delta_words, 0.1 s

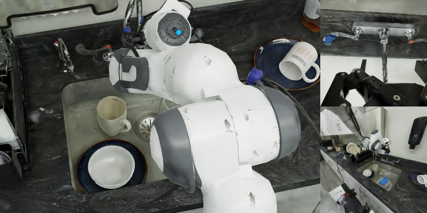R -27 962 917, -16 74 65, -97 1 -25, 88. Camera 1165, 0 82 58, 100 0 0

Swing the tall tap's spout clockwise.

R left 43 down 7 away 21 cw 1
